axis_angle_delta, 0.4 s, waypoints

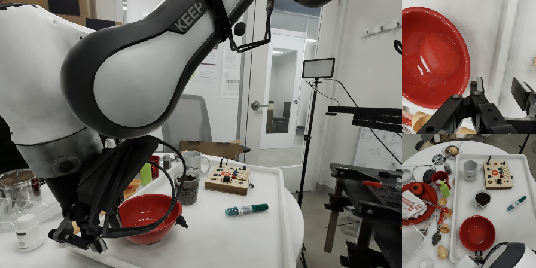R 623 268 87, 0 -31 -95, -17 94 -30, 36. Camera 350 484 336, 39 -90 -19, -91 -41 2

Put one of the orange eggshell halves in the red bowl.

position: -3.4 4.4 0.0; rotation: 0.57 0.14 0.81 29.8; gripper: 3.6
